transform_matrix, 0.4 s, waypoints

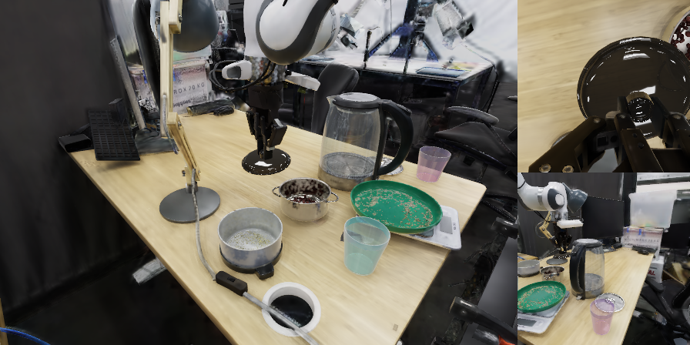R 651 115 127, 3 0 -100, -98 19 -3, 27. Camera 209 526 406, 66 -58 -49, -67 -74 -2
matrix: -0.185 -0.982 0.027 0.651 -0.983 0.185 -0.001 0.115 -0.005 -0.027 -1.000 0.127; gripper: 0.027

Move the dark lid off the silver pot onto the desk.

matrix: -0.228 -0.973 0.023 0.705 -0.970 0.230 0.077 0.111 -0.080 -0.004 -0.997 0.101; gripper: 0.000
